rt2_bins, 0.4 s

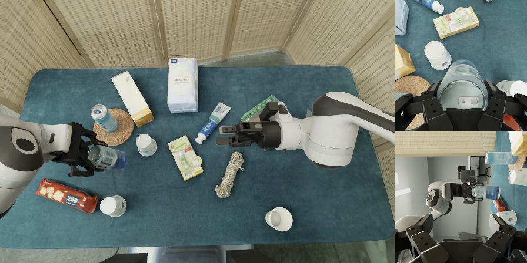R 428 -111 270, -2 100 1, 0 1 -100, 85. L 402 239 177, 1 -49 -87, -100 -4 0, 62. Camera 230 -35 876, 33 -2 -94, -3 -100 2

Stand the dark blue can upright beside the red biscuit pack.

0 128 128 129 129 128 128 1 124 162 103 184 130 127 190
